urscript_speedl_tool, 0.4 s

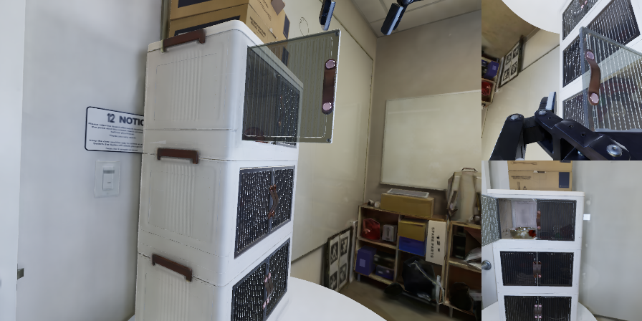R 160 -193 357, 1 71 71, -100 0 1, 87. Camera 551, 0 3 100, 100 -6 0

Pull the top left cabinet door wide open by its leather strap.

halt
